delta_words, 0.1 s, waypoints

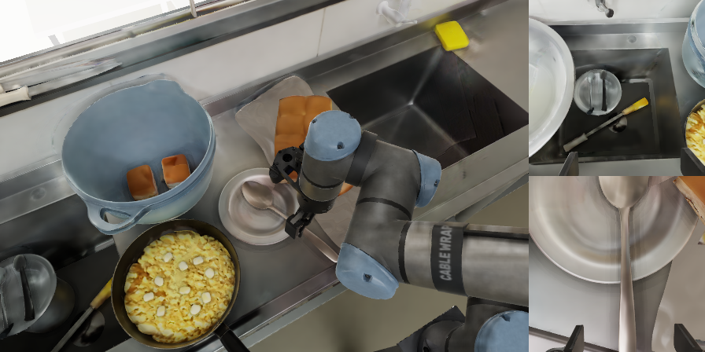R 99 692 303, 0 100 0, 70 0 71, 78. L -462 366 10, -21 88 42, 89 -1 46, 88. Camera 798, 0 86 52, 100 0 0

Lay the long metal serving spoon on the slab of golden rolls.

R down 28 away 2 tipaway 0 close 36 L open 1
